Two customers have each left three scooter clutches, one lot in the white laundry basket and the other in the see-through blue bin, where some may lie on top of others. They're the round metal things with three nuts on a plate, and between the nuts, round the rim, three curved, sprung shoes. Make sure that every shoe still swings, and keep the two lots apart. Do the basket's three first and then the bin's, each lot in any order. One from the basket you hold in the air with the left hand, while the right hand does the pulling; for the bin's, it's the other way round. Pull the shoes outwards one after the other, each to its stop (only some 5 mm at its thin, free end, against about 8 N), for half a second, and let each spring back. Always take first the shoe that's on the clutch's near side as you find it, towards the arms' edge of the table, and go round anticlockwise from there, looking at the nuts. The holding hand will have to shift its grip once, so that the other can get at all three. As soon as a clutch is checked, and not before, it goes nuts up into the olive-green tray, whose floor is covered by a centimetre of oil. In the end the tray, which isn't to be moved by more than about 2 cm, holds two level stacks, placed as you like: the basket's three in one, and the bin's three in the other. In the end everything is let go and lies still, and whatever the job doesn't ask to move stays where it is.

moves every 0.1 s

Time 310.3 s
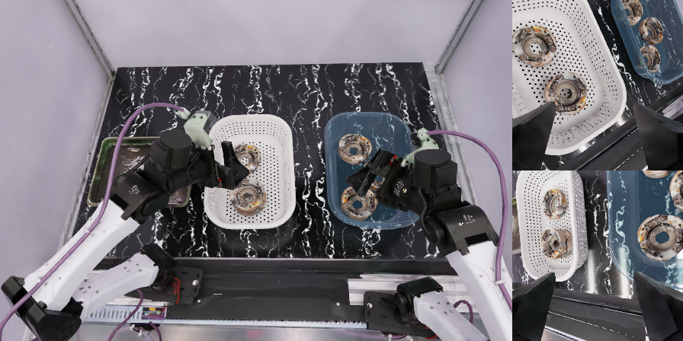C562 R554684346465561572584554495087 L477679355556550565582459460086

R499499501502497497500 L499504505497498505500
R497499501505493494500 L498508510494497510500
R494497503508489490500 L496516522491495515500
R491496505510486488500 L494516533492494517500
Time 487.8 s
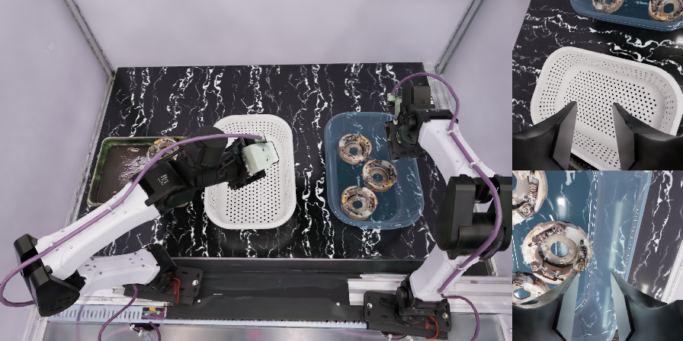C562 R589716383512593535598484508037 L492677355572548551535538415041

hold
hold
hold
hold
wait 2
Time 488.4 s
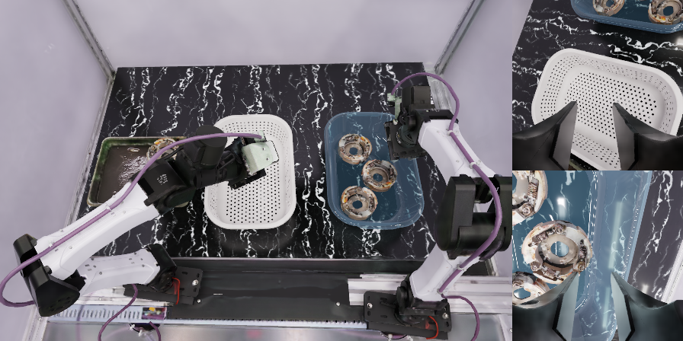C562 R589716383512593535598484508037 L492676355572547551535538415041

L499502500
L499503500
L500502500
hold
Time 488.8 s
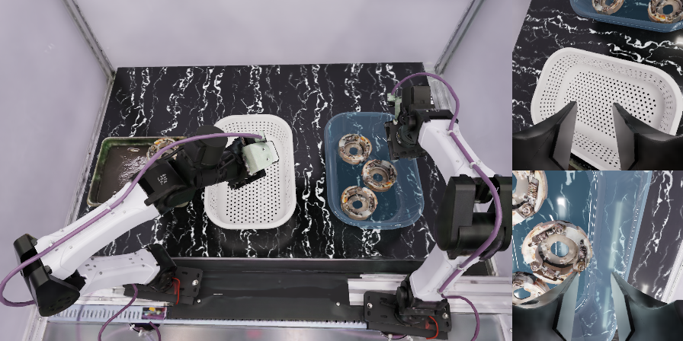C562 R589716383512593535598484508037 L492677355572548551535538414041

hold
hold
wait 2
R497510499501499500500
R495520499503498500500
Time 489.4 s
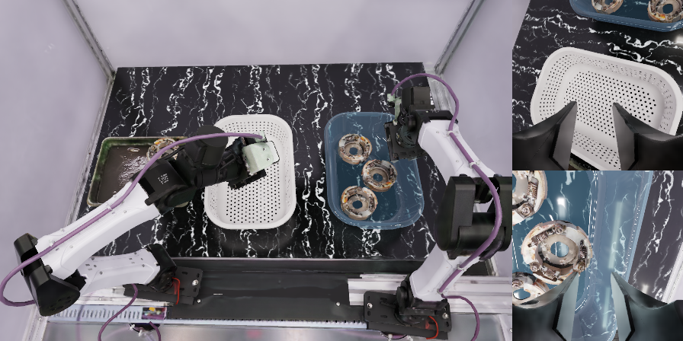C562 R589718382512593535598484508037 L492677355572548551535538414041

R495531499504498500500
R497529503505498500500
R497522510507498500500
R497512515508498499500
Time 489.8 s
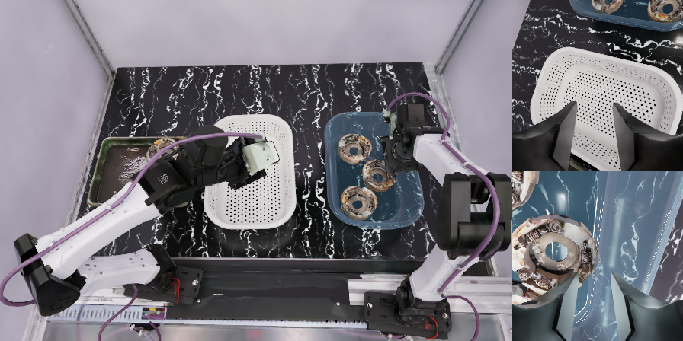C562 R588728379512593535598485508037 L492677355572548551535538414041

R497512513506498499500
R497513511504498499500
R497514508502498500500
R497516506
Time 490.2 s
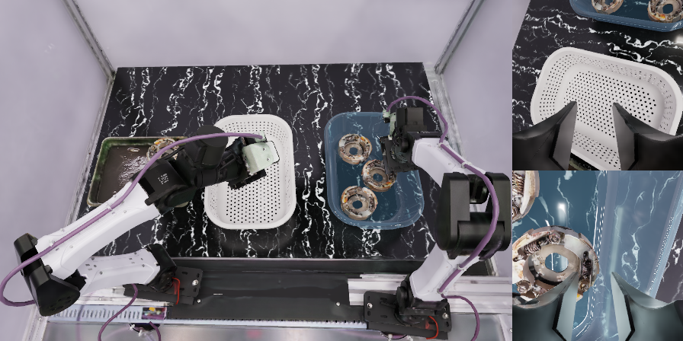C562 R588730381512591539598484508037 L492677355572548551535538414041

R497517504
R497518503
R497516503
R497516503
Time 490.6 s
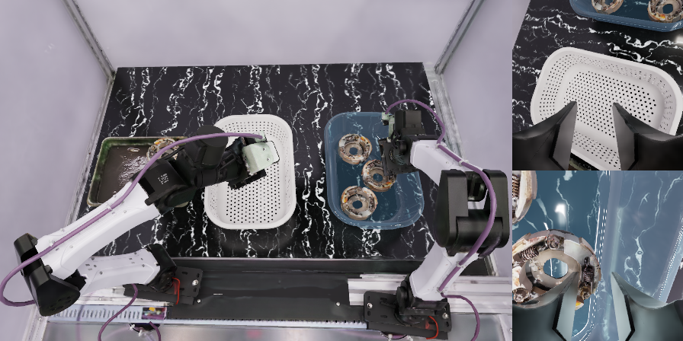C562 R588733382512591539598484508037 L492677355572548551535538414041

R497516503
R497514502
R498512502
R498510501
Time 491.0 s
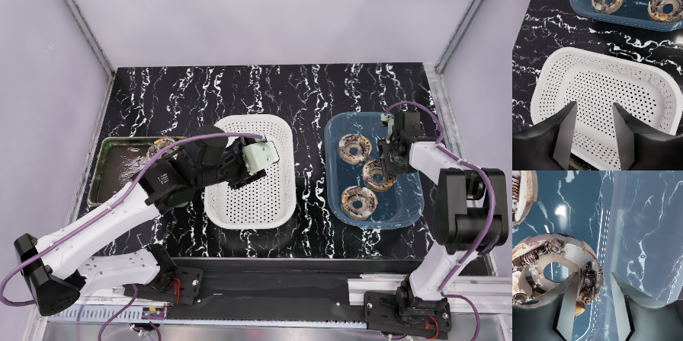C562 R588734382511591540598485508037 L492677355572548551535538414041

R498509501
R498509501
R498509500
R499508500
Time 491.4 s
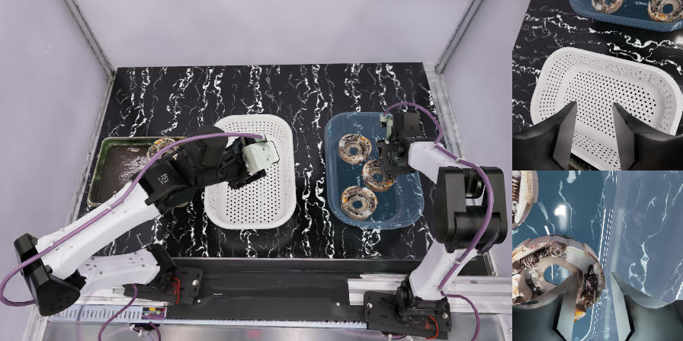C562 R588736382511591539598485509036 L492677355572548551535538414041

R500504500
hold
hold
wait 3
R499502500499500499464
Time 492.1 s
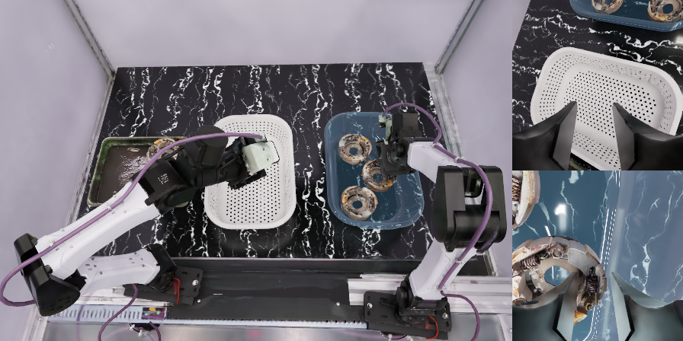C562 R588736382510591539598485510030 L492677355572548551535538414041

R498502501499500499464
R498501501499500500477
R498501501499500500478
R498490509503500500478
R497480517508500500478
R497465520509500500490
R496451522511500500490
R496449522511500500490
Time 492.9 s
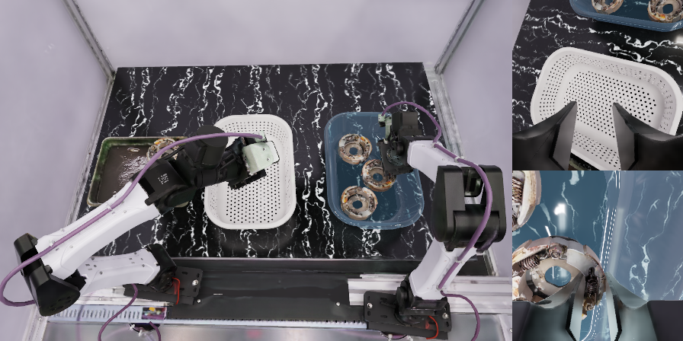C562 R587735383511592539598484510022 L492677355572548551535538414041

R491438520511500501490
R488428518512499501490
R489431517512500501490
R486424516513499502490
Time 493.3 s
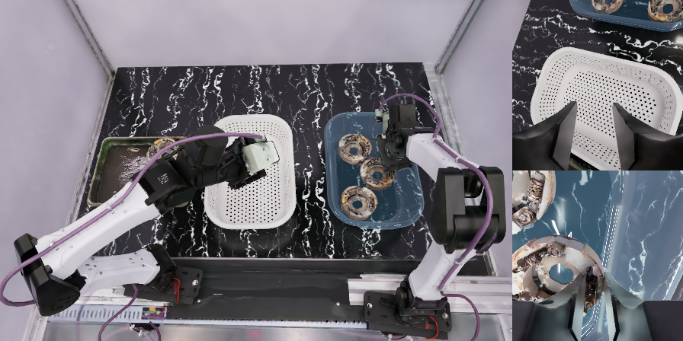C562 R585730383511593536598484513021 L492677355572548551535538414041

R490431518514500502490
R492432520515501502490
R485426520516498503490
R487431519516499503490
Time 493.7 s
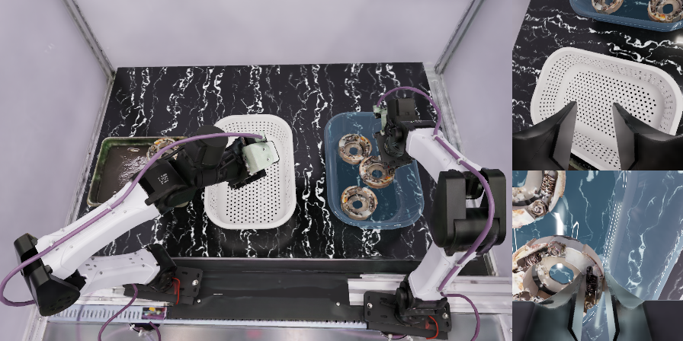C562 R583725382510593534597484515021 L492677355572548551535538414041

R479423517515495504490
R483428517516497504490
R478422515515494505490
R482430515515496505490
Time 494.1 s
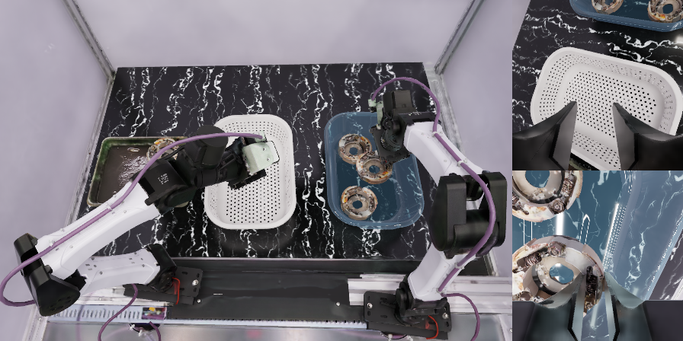C562 R579719383509594534597484519021 L492677355572548551535538414041

R483433513515496505490
R475432511514494506490
R466428508513492507490
R468430510514493507490
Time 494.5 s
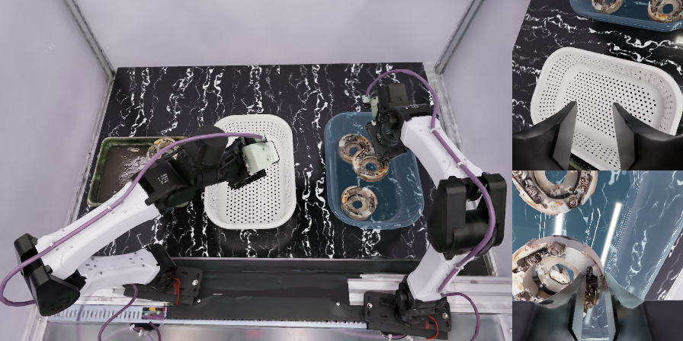C562 R574713383507594533596484525021 L492677355572548551535538414041

R463428510514492508490
R472436507513495508490
R465440504511494508490
R458445503511492508490
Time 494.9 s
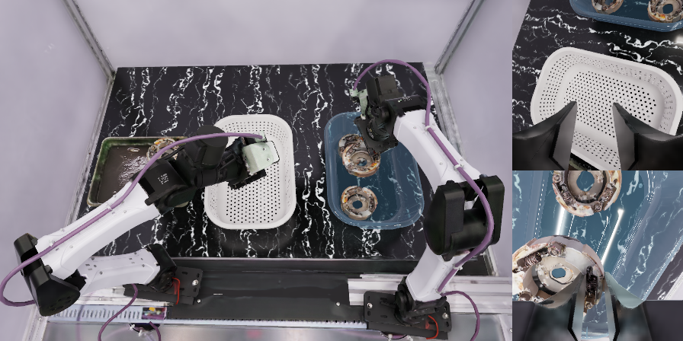C562 R567707383503594534594486532021 L492677355572548551535538414041

R449447502510490509490
R455451504510492509490
R454456504509493510490
R454462505507494510490
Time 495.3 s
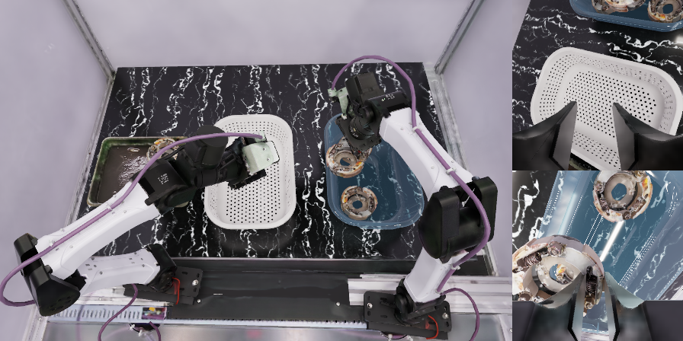C562 R554702381496594534589488543021 L492677355572548551535538414041

R449466503506493510490
R455466504506495510490
R453464503506494511490
R452461502506494512490 L501501500
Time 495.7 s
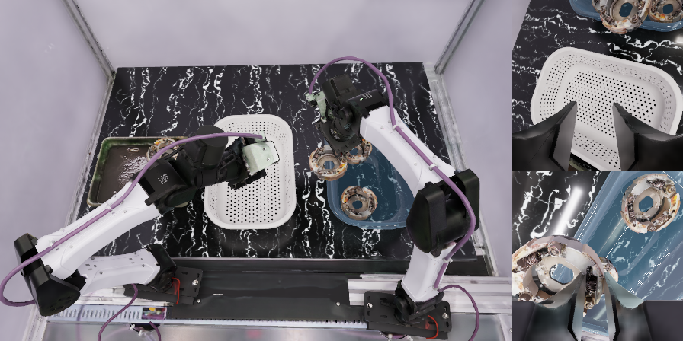C562 R542704381493595530585490552021 L492677355572548551535538414041

R447460502506492512490 L502501500
R453461501506494512490 L502501500
R450462498504491513490 L512504500500500499500
R450462497502488513490 L521508499
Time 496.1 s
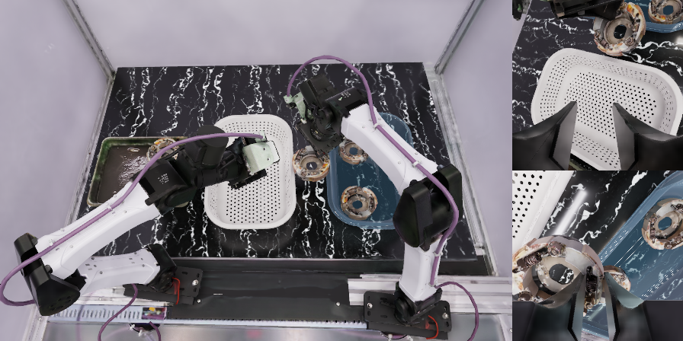C562 R530703380488595528580492560021 L493677355572547551535539415041

R458462498503489513490 L523509499500500498500
R466463498504490513490 L530513499
R477463496504493512490 L532514500499498497500
R484461498505495511490 L531516500498498498500
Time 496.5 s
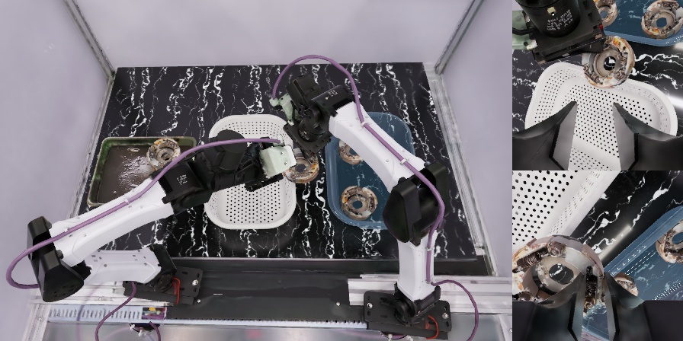C562 R523703379484596524575496566021 L502679354574546549533539414041

R486461501506497511490 L528516501498497498500
R486461501506498511490 L523513501499497498500
R486462501506498511490 L521510500499497498500
R486462501506498511490 L518509500499498498500
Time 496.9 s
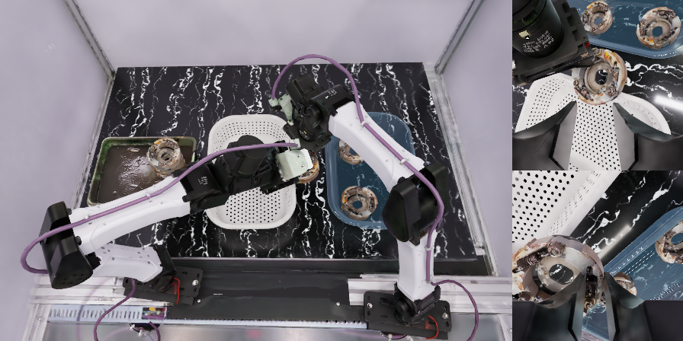C562 R523703379484596523574496567021 L509683354573546550534538414041

R486462501506499511490 L515508501499498498500
R486464501506499511490 L512505501
R490470501505499509490 L511504500
R494476499504500506490 L511504499
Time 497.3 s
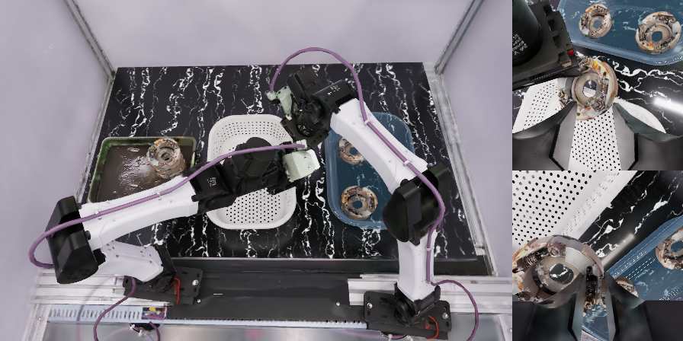C562 R520698380477594525573499569021 L512684355574545550535538414041

R497481498503500504490 L511504498
R499485498503501503490 L512504498
R500490499502501502490 L510503499499499498500
R499497501 L507501500
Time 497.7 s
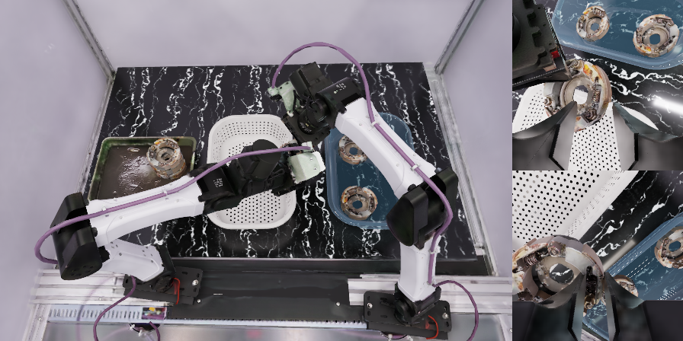C562 R520693379474593528572500569021 L515685355574545550535538414041

R499503502 L504501500
R499505503 L503501499
R499506503 L502502499
R499506503 L502503499
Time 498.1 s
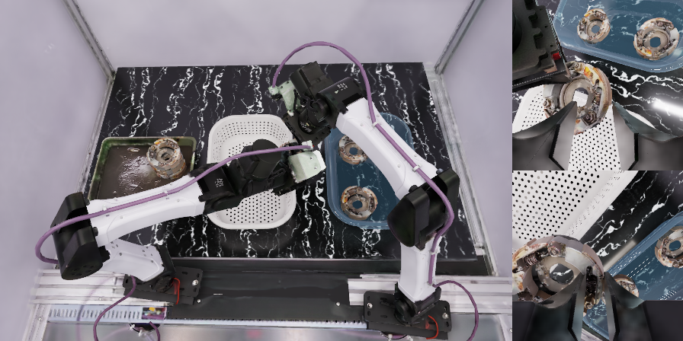C562 R520693379474592528573500568021 L515685355574544551536537415041

R499505503 L502503499
R500505503 L501503499
R500505502 L500503499
R499505502
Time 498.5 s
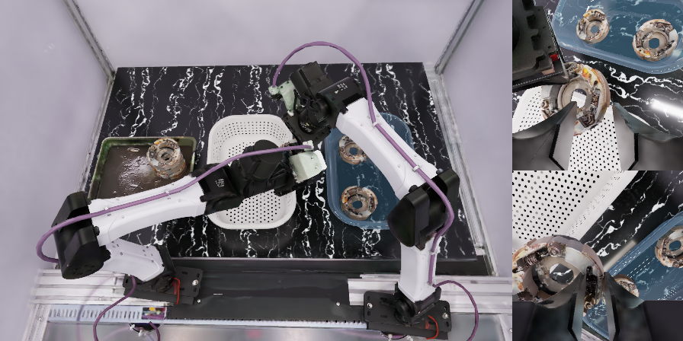C562 R520693379474592528573500568021 L516685355574544551537537415041

R499505502
R500505502
R500505502 L503501501498499500500
R500504502 L506501502496497499500
R500503502 L508504504497497499500
